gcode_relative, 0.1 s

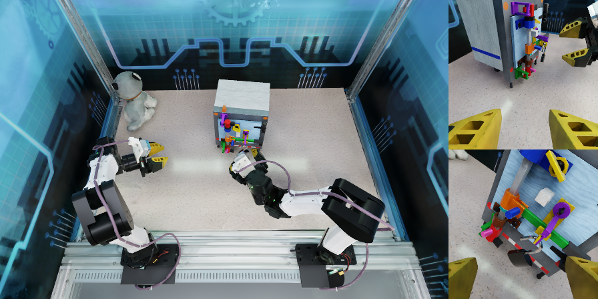R 313 -28 141, 93 27 -24, 36 -81 47, 73. L 306 259 190, 42 -88 -21, -90 -43 0, 40. Camera -151 34 984, 51 1 -86, 0 -100 -1

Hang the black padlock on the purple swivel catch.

T1 G91 G1 X-2.8 Y-0.7 Z0.9 A0.0 B0.0 C0.0 S72.8
T2 G91 G1 X0.0 Y0.0 Z0.0 A0.0 B0.0 C0.0 S39.8
